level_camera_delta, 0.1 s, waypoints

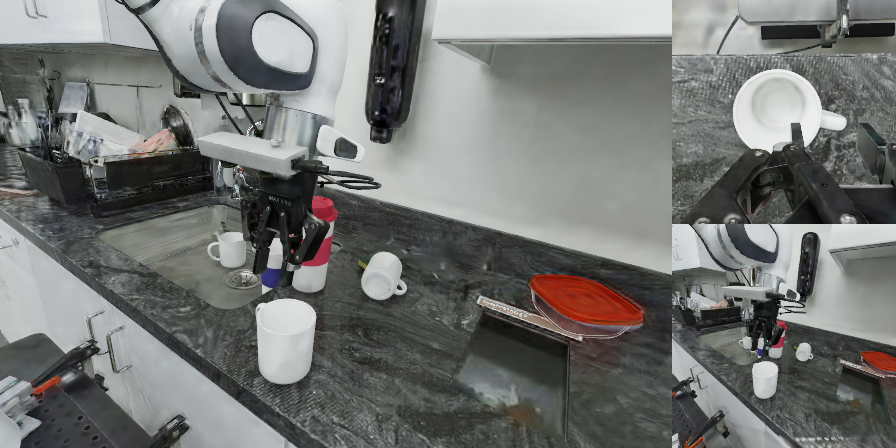R -69 240 416, -12 98 -16, -82 0 57, 44. Camera 520, 3 36 93, 100 -8 0

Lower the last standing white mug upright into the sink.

R518500488498500500499
